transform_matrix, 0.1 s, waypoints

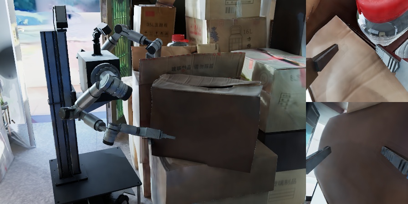R 251 -406 696, 93 0 -37, -14 93 -35, 92. L 435 189 863, 17 54 -82, 49 -77 -41, 68. Camera -349 -1654 1395, 36 87 -34, 92 -38 0
right matrix: -0.340 -0.137 0.930 0.251 -0.373 0.928 0.000 -0.406 -0.863 -0.347 -0.366 0.696; gripper: 0.092
left matrix: 0.853 0.492 0.175 0.435 0.333 -0.770 0.544 0.189 0.402 -0.406 -0.821 0.863; gripper: 0.068

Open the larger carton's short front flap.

right matrix: -0.340 -0.136 0.930 0.251 -0.372 0.928 -0.001 -0.407 -0.863 -0.347 -0.366 0.696
left matrix: 0.864 0.472 0.176 0.432 0.316 -0.779 0.542 0.190 0.393 -0.413 -0.822 0.861; gripper: 0.067
